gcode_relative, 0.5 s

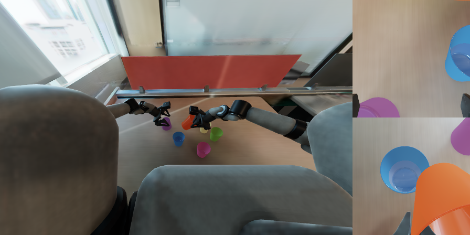R 419 -32 186, 6 65 -76, 100 -3 5, 4. L 505 114 143, 0 -70 -72, -100 1 -1, 83. Base. Camera 64 60 628, 69 0 -72, 0 -100 0

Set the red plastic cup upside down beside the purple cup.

T1 G91 G1 X-1.3 Y2.5 Z15.8 A20.5 B-0.5 C0.3 S0.0
T2 G91 G1 X-24.4 Y-13.8 Z16.3 A-19.3 B0.0 C-0.3 S84.1
